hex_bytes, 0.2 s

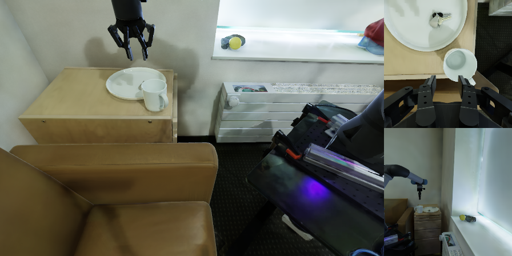R -163 263 589, 5 100 0, 100 -5 4, 36. Camera 516, 4 71 71, 100 -5 0

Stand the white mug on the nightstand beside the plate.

done
